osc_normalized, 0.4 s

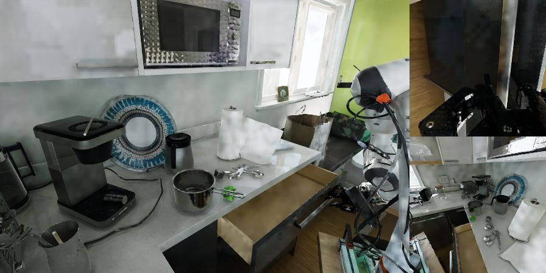R 113 -408 -79, 63 -33 -70, 62 -32 71, 30. Camera 327 536 547, 40 -85 -36, -91 -42 0

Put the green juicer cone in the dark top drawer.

[0.001, -0.001, 0.003, 0.000, 0.000, 0.000, 0.32]
